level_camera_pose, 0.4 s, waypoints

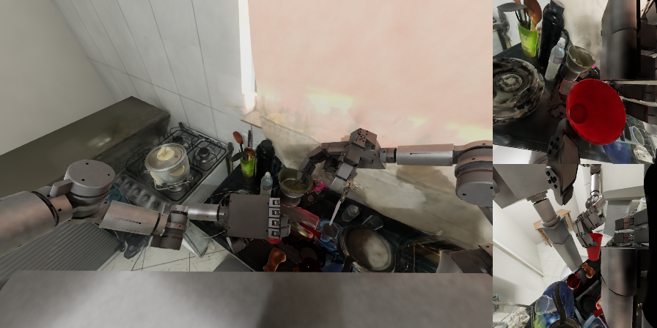R 233 411 282, -50 39 -77, -4 -90 -43, 107, tips -103 -22 158, -169 -135 148, -148 -159 148, -51 -80 42, -34 -101 42. L 58 605 231, 18 90 40, 80 -37 47, 69, tips -106 39 152, -144 126 142, -116 141 145, -46 83 41, -29 103 40. Base. Camera 894, -1 75 66, 100 1 0
R558603321450539423496410457107t500500500i500500500m500500500r500500500l500500500 L514651308518590540580463547069t500500500i500500500m500500500r500500500l500500500 B500500500

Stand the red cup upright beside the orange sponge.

R558603321450539423496410457105l500500499 L502677309490587549591488540060t500499500
